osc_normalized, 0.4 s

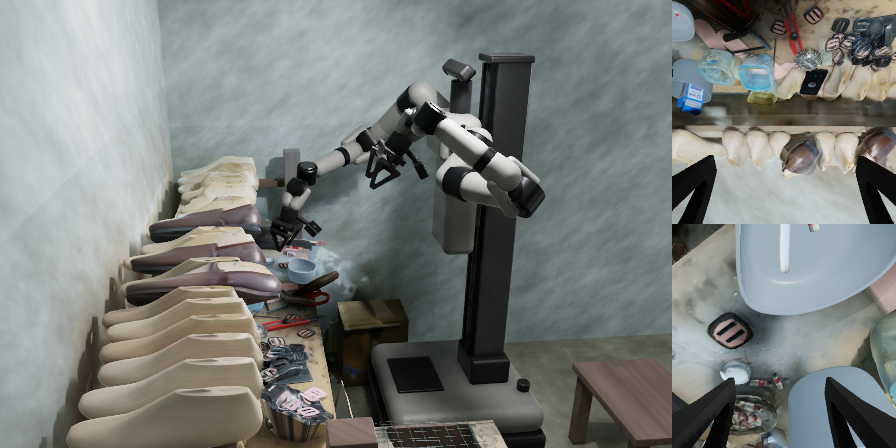R 502 -91 99, 18 -10 -98, 49 87 0, 56. L 276 247 407, 57 -3 -82, 2 100 -2, 89. Camera 512 1806 859, -9 -94 -34, -100 9 0

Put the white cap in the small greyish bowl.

[0.243, -0.470, -0.222, 0.000, 0.027, -0.008, -0.26, 0.000, 0.000, 0.000, 0.000, 0.000, 0.000, -0.98]
